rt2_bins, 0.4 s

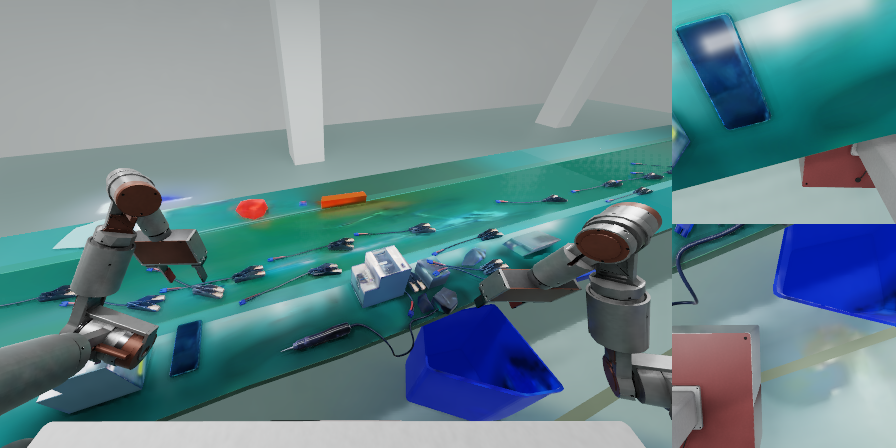R 392 -422 267, 25 1 -97, -1 -100 -1, 84. L 467 424 279, -1 -1 -100, 2 -100 1, 84. Base. Camera 56 0 804, 78 0 -63, 0 -100 0

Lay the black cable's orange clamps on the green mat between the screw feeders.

0 128 128 128 128 128 128 0 128 128 128 128 128 128 0 143 133 121
